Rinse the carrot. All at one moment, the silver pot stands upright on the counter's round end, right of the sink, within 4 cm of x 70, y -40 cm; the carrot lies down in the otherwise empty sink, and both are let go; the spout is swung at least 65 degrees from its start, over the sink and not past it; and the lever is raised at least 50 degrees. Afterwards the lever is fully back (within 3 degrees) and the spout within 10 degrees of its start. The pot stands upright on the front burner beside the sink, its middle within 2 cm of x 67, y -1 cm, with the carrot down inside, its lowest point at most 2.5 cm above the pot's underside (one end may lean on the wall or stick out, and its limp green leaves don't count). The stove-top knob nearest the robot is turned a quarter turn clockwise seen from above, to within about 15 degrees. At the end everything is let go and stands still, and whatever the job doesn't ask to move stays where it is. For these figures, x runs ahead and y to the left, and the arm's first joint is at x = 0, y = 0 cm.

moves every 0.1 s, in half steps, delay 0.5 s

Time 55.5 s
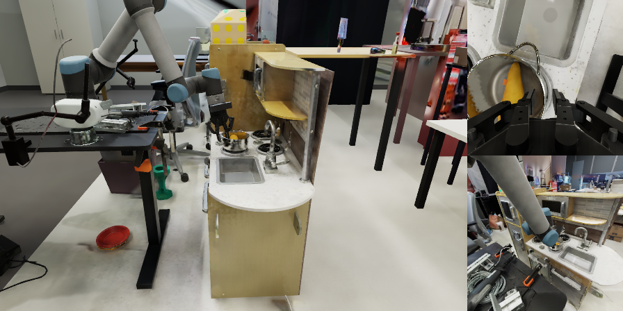C524 R489619570517598488406513469026

R500462500
R499424504502500501500
R498400509
R490418555508500509500
R482454598511500518500
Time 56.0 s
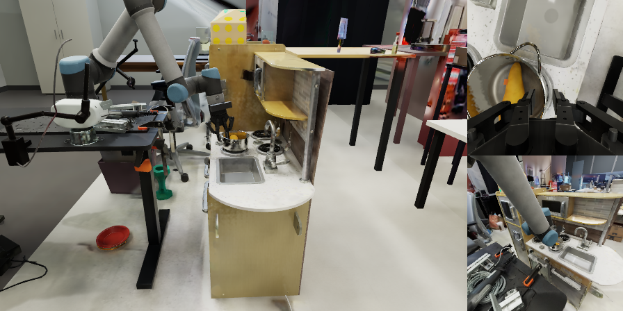C524 R489619570518598487406513468026

R478492631516498524500
R481502631517498523500
R486534603514498517500
R486560578509500511500
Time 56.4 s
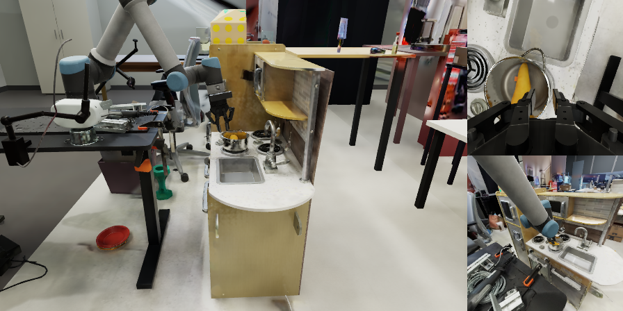C524 R489606571517598488406512468026

R489570541
R495560525
R496534507
R497516503
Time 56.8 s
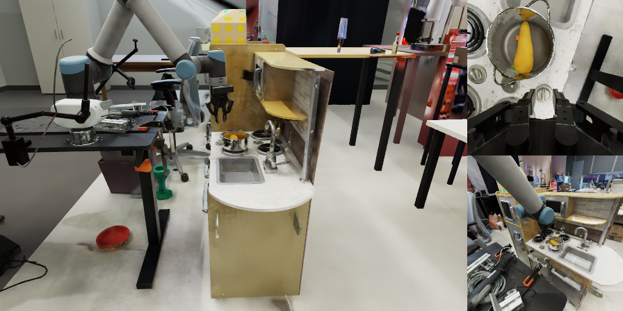C524 R486603590505600496405503468026

hold
hold
hold
R500518500500504500500
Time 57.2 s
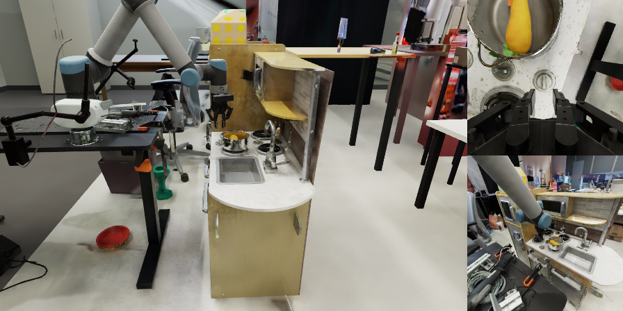C524 R484614600500600500405500468026

R503534500500506500500
R503556500500508500500
R503562500500508500500
R501556498
R503542500
R503526500
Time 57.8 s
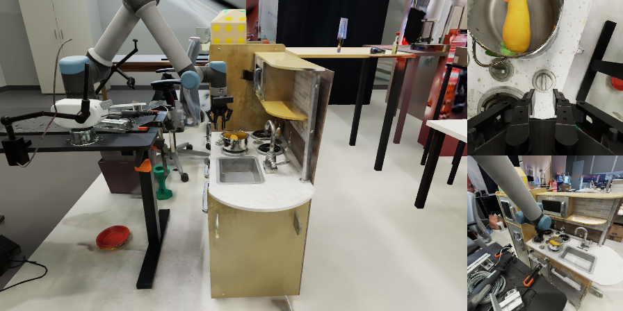C524 R484617600500600500405500469026

R503520500
R501510498
R501504498
hold
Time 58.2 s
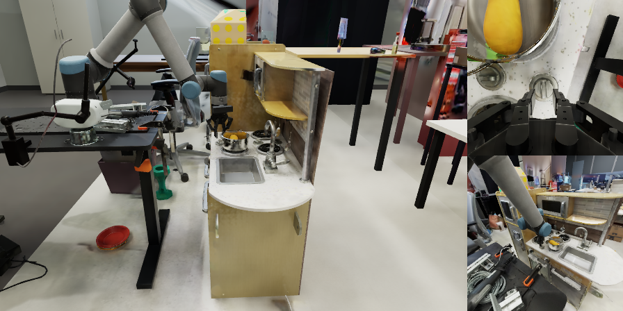C524 R484626600500600500404500473026

hold
R500500500500506500489
R500500500500512500489
R501500498500528500490
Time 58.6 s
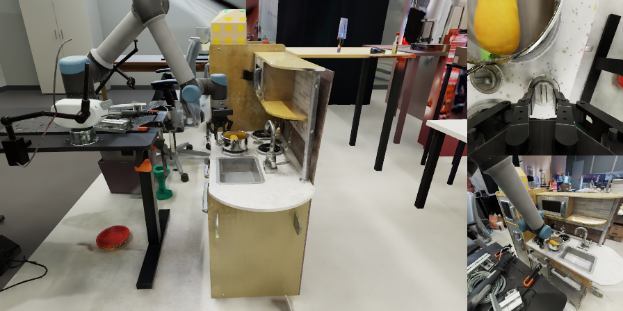C524 R484630600500600500404500473026

R501500498500540500500
R500500500500562500500
R500500500500574500500
R500500500500584500500
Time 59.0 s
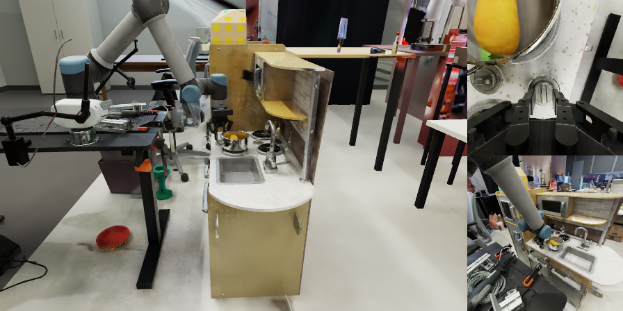C524 R484630600500600500403500475021

R500500500500586500500
R500500500500586500500
R500500500500586500500
R500500500500586500500
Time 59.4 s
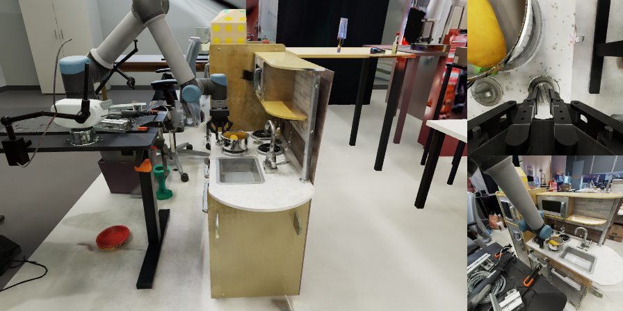C524 R484630600500600500400500504015

R500500500500586500500
R500500500500586500500
R500500500500584500500
R500500500499572502500
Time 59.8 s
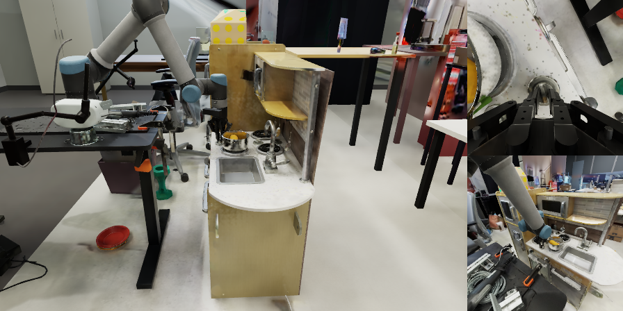C524 R484630600500600500416500555015

R500500500499558502500
R500502500500530500500
R500502500500512500500
hold
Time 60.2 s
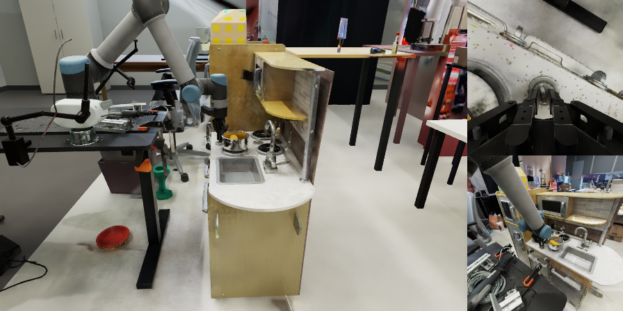C524 R484630600500600500456500590015

hold
hold
R497500500500492500510
R497498500500484500510
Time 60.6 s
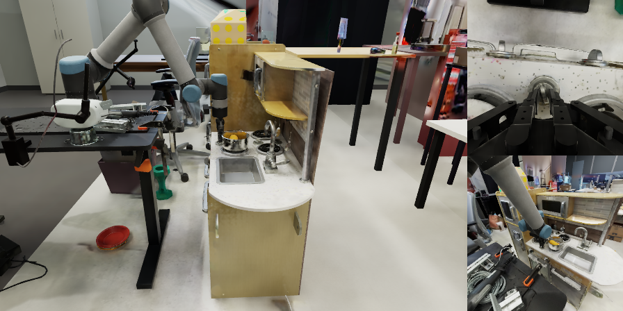C524 R485630600500600500487500599015

R497474500500486500510
R500450500
R494410500500500500515
R489388501500500500515
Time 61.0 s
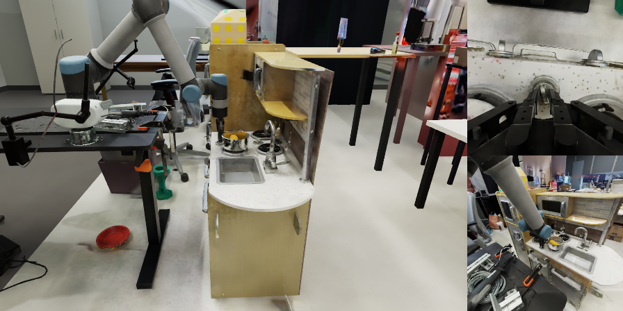C524 R485630600500600500486500599016

R484392500500500500524
R487412500500500500513
R493452499500500500509
R497476500
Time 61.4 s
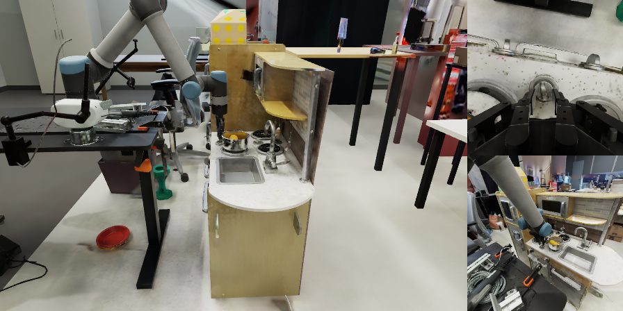C524 R484625600500600500480500598026

R498496499
hold
hold
hold
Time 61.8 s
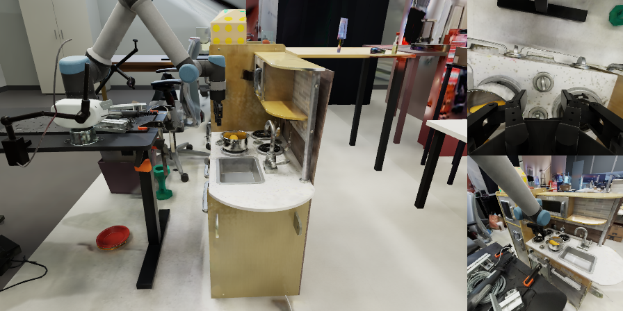C524 R482608600500600500480500598050

hold
hold
hold
hold
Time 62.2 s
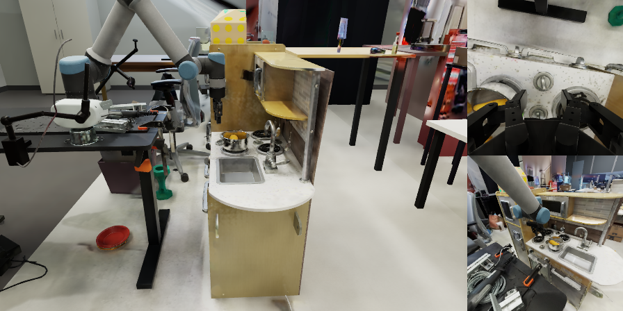C524 R482607600500600500480500598050

hold
hold
hold
hold
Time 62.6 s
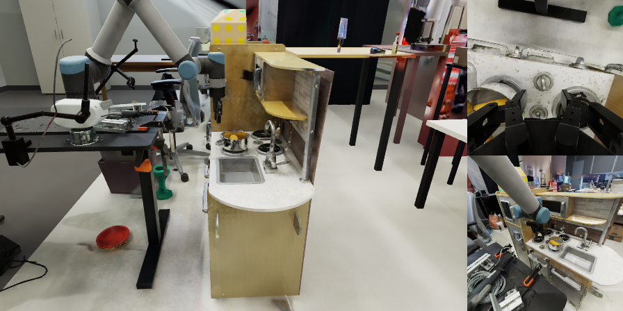C524 R482606600500600500480500598050

done
